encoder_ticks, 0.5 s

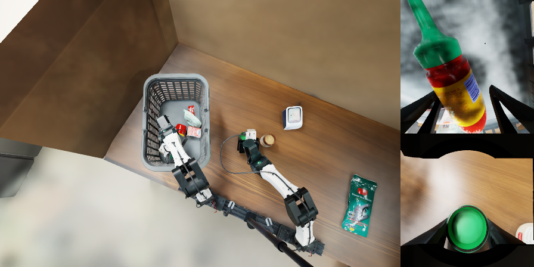R joints 54 133 85 -1 17 19, 375 176 19, 61 33 -72, 48 -88 0, 68. L joints 54 107 68 -48 3 -117, 211 520 51, 9 2 -100, 16 99 3, 78. Camera 92 328 1199, 17 7 -98, 41 -91 0
2660,3561,3015,2035,2241,2259,68,2663,3263,2825,1499,2078,711,78

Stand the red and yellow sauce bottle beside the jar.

2660,3561,3015,2035,2241,2260,28,2668,3267,2828,1509,2067,714,36
